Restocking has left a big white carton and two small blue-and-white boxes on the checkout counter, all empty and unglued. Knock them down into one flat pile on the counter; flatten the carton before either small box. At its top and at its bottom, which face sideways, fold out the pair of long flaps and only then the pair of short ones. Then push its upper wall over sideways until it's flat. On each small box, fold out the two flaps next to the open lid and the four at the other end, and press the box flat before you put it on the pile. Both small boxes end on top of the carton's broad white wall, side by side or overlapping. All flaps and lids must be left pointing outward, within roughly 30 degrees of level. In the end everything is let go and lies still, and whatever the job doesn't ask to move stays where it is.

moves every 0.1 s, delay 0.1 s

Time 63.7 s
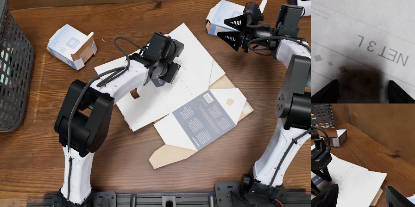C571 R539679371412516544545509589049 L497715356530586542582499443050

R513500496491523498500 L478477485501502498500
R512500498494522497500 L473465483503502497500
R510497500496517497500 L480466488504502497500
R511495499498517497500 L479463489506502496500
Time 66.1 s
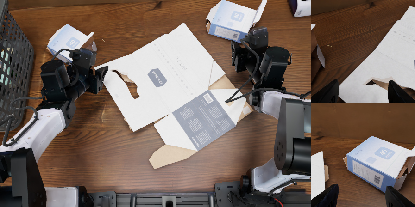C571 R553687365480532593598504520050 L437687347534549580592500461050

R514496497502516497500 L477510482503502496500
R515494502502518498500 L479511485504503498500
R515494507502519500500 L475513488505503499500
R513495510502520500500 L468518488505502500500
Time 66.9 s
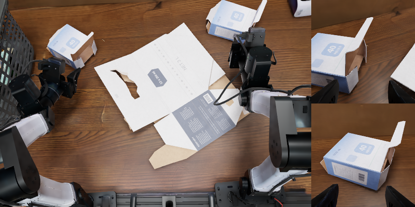C571 R556690368506535593600503492050 L415692348529536589594508466050

R512496505501515500500 L487511500504504507500
R510494503502511500500 L492504499503504506500
R510492507503514500500 L495497501503503505500
R510493509503517500500 L498494503503503504500
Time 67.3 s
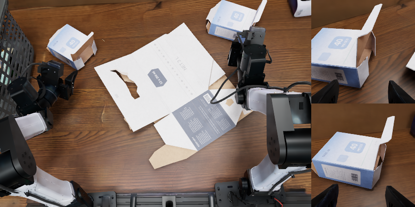C571 R558691369515536592598503483050 L412695349528536589593513465050

R510493510504519501500 L499494503502502503500
R511492506504516500500 L499497501
R512493505503516500500
R511495505502517500500 L501501497
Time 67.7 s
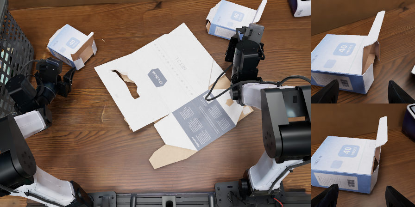C571 R559692372525537590596504471050 L411693351528534590593516466050

R510496506502518501500 L501502497
R510496505503517501500 L501502497
R510493503504514500500 L501501497
R508491501504510500500 L501501497
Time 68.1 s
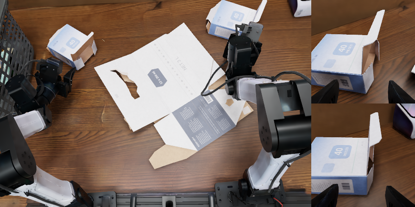C571 R561694374536538585591505460050 L411693350528535590592516465050

R506491500503507499500 L501500498
R504491500503506499500 L501500498
R504491501503505499500
R503491501503504499500
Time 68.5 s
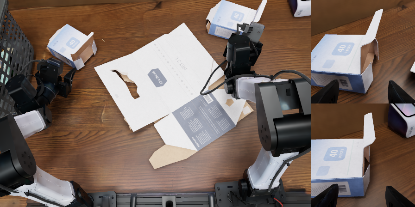C571 R561693373538538585590505457050 L412693350529535589592517464050

R503492500502503499500
R502495500502502499500
R501495500
R500496501
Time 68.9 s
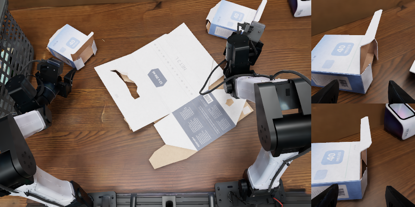C571 R562692373541536584589505455050 L412693350529534589592517464050

R499496501
R499496501
R499497501
R499497501
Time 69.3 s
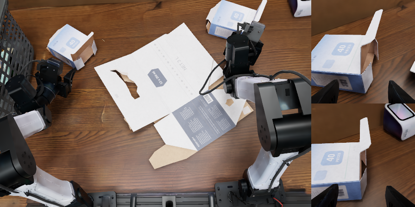C571 R562692373541536584589505455050 L412693350529534589592517464050

hold
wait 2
R505501513503499500500 L506501511502506499500
R510502524505498500500 L510501521504512499500
R513508527504497500500 L512501528506514499500
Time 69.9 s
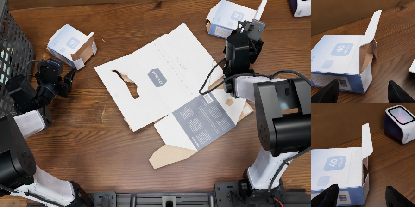C571 R561688378540530587589509456050 L412694351532534588591515461050

R515519521500497498500 L512500529506515500500
R514520517498497498500 L512499526506514500500
R511518515498497497500 L512499523505512500500
R510515513498497498500 L513502519503511500500
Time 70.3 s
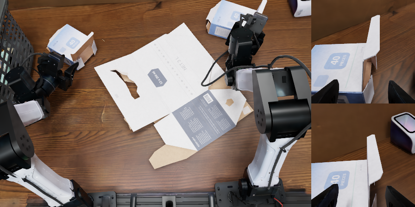C571 R564691385538526589590511458050 L413695358542530586586516452050

R510514510498497498500 L512502517503510500500
R509514508497498498500 L511502516503508500500
R509514507497498498500 L510503515502508500500
R508514505497499498500 L509502513502506501500
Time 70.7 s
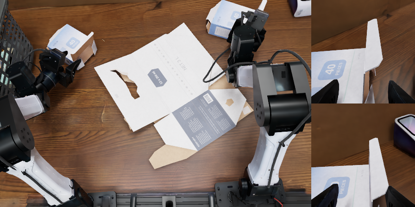C571 R565692388537525590591511460050 L415696361548528583583515447050

R506516501496499498500 L506501511502504501500
R505518498494500498500 L503502510502502502500
R504517497494500498500 L503502510
R505516498495500498500 L503502510
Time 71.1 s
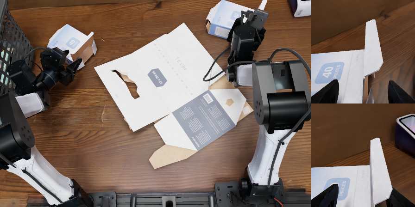C571 R566693388537525590591510460050 L415696362549528582582516445050

R505515498495500498500 L503501510
R505515498495500498500 L503501510
R505515498495501498500 L503501510
R505515498495501498500 L503502509
R505513498496500498500 L503502507
R504508498497500499500 L502501504
R504503498 L500499503
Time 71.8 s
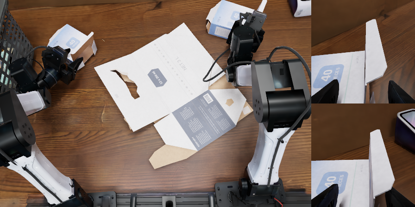C571 R566696388537528589591507460050 L416697364550528582581516444050

R503502499 L499499502
L500499501
hold
hold
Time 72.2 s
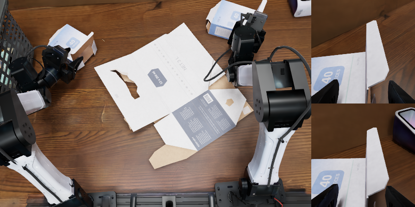C571 R567696388537529588591507459050 L416696364550528582581517444050

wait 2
R499500500500500500460 L499501500499499500460
R500500499500500500460 L499500500499499500460
R500500500500500500472 L500500500499499500471
R500500499500500500490 L500500499500500500489
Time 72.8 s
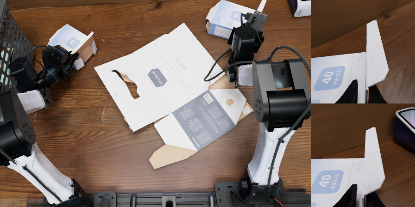C571 R567696388537529588591507459002 L416696364550528582582517445002

hold
hold
hold
hold
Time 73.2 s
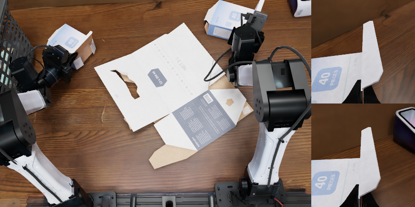C571 R567696388537529588591507460002 L416696364550528582582518445002

hold
R501490500502500500499 L500491500502500500499
R503480501505499501499 L500482500504500501499
R503461500506500506499 L500464500503498503499
R503443498507502511499 L500445501503496505499
R505425497508502515499 L499427501504494509499
R505413500510501517499 L499420503506493511499
R504429504511501513499 L498439505507494510499
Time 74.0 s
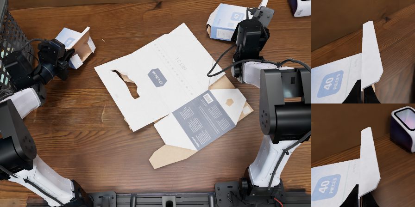C571 R569682385535536586589515458002 L417680363544533583583519448002

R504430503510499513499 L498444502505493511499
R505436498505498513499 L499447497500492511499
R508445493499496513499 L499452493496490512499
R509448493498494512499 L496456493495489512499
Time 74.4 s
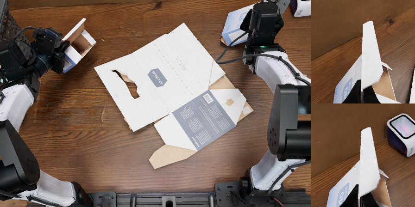C571 R572673383531545584587521456002 L418671361537542583585520451002

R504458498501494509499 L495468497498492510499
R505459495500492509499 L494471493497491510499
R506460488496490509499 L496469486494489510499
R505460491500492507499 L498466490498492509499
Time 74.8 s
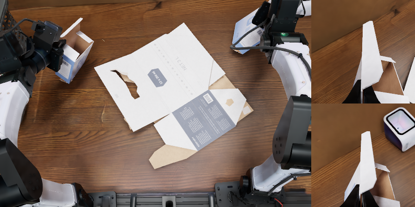C571 R576670379522559578587524457002 L418669356527557578587519455002

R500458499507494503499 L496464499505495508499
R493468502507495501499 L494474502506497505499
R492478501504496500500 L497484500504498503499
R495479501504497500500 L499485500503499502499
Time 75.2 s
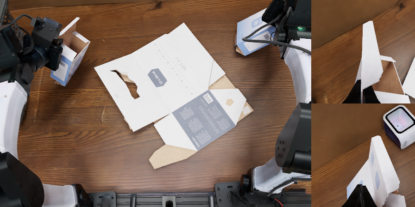C571 R577665378518558579587528460000 L417664356521557579588525459002

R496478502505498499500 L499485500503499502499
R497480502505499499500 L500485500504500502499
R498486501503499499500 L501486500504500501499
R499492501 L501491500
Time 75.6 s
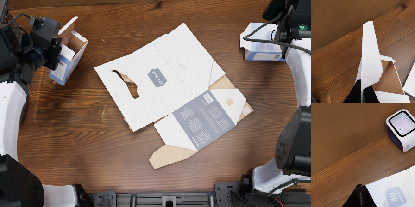C571 R577660378517555582588529462000 L417661356520556581588527460002

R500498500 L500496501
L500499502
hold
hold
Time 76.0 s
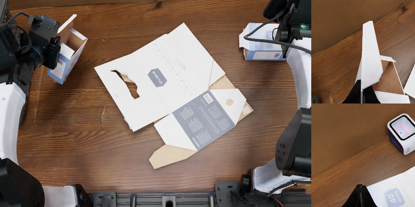C571 R577659379517554582588529463000 L417660356520555581587528460002

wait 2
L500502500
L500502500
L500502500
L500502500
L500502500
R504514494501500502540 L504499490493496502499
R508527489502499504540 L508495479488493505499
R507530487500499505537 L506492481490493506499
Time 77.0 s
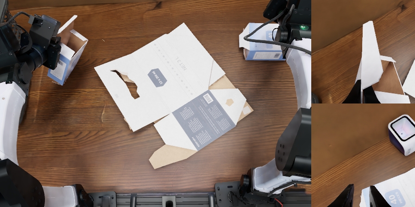C571 R577659378516551584589530465040 L419662353519562576587525458002

R510534485499499506515 L503483480492490508499
R510528487502499507507 L501484475488487508499
R512528485504498508500 L504493470484485508499
R512529483504498508500 L502497472483483508499
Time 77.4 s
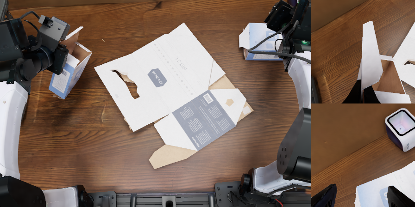C571 R582666375513549586587535467054 L424658345510574566588525459002

R511536483502498509500 L500506472482482507499
R509542484500498511500 L499512473481481507499
R509544484500498512500 L499520475479481506499
R510547484500497512500 L499525476478481505499
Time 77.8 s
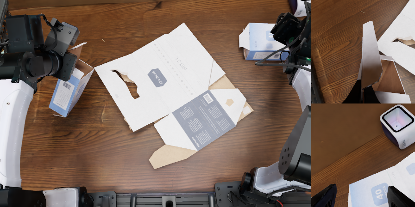C571 R587672371509543590586542471054 L428660335498587549591522465002

R509549483499497512500 L499527477479480503499
R508551483499497513500 L501526476480480503499
R507548482500497513500 L502528475480481501499
R507546482500497513500 L503531473479481500499
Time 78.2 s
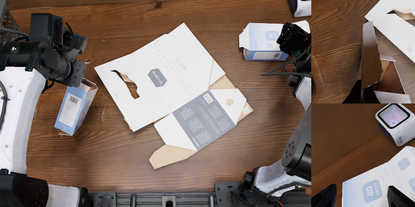C571 R592679367505537593584549476054 L431667326491596526595516475002

R507546481499497514500 L503535473478481499499
R506545481500497514500 L505537473478481499499
R506544481500497514500 L505540473477481497499
R505545480500497514500 L505544469475481496499
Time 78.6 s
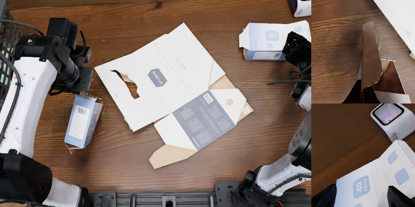C571 R597686363500530595580557482054 L433677319491600503599509490002

R504544481500497514500 L504548468474482494499
R503542482499497514500 L504548467475483494499
R500537484498497513500 L502539471479486495499
R503525488500497511500 L500527478484488496499
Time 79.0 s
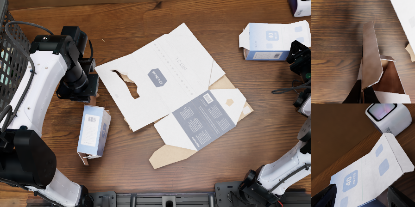C571 R600692360497526597577563486054 L435687315498599485600503500002

R505515491502497508500 L500518485489490498499
R507512493503498507500 L500515487491491498499
R505512495502498507500 L499514488492493499499
R504517495500498508500 L498516487492494500499
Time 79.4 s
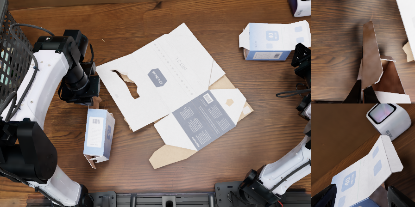C571 R603691358494520598575565491054 L436689314502598483600499507002

R504519495500499507500 L496518487492495500499
R505519495500499507500 L495520486492496501499
R505521494499499507500 L495521485491497501499
R505521494499499507500 L495521484491497501499
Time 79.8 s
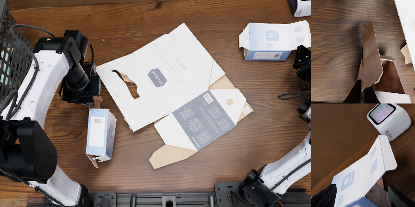C571 R604693357493518598574567493054 L437690314502599483600499508002

R505519494500499507500 L495521485491497501499
R503517496499499506500 L495518484491497501499
R501516497498500506500 L495516484491497501499
R500513498498500505500 L495514485492497501499
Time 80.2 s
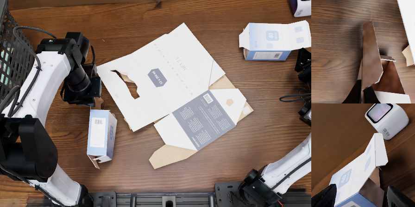C571 R605694356491516598572569495054 L437692314502598482600499508002

R500513498498500504500 L495514485492497501499
R500513498498500504500 L495514485492497501499
R501513498498500504500 L496511488493498501499
R501511498499501504500 L498506493496498501499
